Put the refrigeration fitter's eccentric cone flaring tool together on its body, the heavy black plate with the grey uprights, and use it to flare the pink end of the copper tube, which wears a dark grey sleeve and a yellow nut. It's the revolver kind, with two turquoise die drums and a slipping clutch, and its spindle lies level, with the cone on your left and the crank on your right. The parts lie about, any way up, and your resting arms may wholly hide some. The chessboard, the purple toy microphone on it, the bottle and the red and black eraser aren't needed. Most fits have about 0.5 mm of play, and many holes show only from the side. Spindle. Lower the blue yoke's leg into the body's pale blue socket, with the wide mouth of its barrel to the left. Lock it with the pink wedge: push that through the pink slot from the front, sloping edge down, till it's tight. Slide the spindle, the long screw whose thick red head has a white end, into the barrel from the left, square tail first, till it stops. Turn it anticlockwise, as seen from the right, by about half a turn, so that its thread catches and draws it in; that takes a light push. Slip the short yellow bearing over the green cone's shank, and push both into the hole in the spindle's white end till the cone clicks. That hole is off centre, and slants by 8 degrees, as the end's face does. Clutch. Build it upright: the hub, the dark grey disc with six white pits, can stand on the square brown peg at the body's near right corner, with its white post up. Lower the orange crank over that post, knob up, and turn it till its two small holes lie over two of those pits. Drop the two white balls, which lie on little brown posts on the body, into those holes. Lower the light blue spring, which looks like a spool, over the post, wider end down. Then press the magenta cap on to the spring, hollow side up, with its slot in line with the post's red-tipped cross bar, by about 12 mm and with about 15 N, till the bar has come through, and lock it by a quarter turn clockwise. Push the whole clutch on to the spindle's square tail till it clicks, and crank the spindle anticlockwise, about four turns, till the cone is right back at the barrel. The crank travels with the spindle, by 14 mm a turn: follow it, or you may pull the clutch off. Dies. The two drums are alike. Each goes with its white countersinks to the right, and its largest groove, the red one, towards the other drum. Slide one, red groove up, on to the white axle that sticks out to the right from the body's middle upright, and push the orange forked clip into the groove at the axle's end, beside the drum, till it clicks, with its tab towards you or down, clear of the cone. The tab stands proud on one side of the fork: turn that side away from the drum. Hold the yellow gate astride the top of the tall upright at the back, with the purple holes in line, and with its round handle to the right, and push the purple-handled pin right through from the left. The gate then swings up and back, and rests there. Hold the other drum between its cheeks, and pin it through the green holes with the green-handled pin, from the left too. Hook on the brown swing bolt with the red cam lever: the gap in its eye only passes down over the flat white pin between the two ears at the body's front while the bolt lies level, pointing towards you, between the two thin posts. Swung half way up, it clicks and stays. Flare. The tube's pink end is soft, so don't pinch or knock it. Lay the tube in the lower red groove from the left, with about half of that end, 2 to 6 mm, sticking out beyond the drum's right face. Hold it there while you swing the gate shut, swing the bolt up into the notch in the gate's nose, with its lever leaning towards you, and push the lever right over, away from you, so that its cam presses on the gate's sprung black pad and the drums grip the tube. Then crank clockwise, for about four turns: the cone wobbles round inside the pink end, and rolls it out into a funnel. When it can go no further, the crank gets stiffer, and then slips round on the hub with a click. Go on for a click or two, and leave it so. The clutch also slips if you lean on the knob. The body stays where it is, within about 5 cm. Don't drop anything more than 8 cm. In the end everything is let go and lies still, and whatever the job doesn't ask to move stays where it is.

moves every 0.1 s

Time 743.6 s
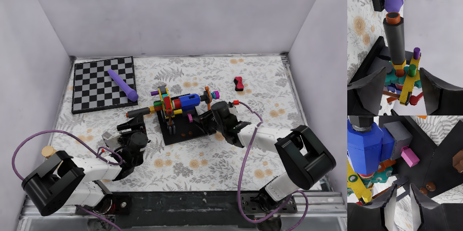C559 R518719375463562569541578452032 L460711370480525595495403524055

R542488485494500494539
R537499484492499493517
R524512484491498493507
R515518487491498493500
